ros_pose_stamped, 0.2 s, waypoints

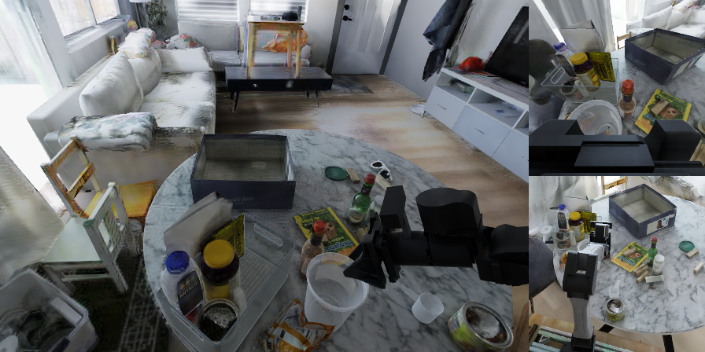R 466 100 132, 78 31 -55, 32 -94 -9, 42. Camera 378 444 583, 57 -55 -62, -66 -75 5
pose: {position: {x: 0.4655, y: 0.1003, z: 0.1319}, orientation: {x: -0.871, y: -0.120, z: -0.461, w: 0.117}}
gripper: {position: 0.0421}

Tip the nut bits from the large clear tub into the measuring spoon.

pose: {position: {x: 0.4867, y: 0.1025, z: 0.1330}, orientation: {x: -0.858, y: -0.113, z: -0.488, w: 0.112}}
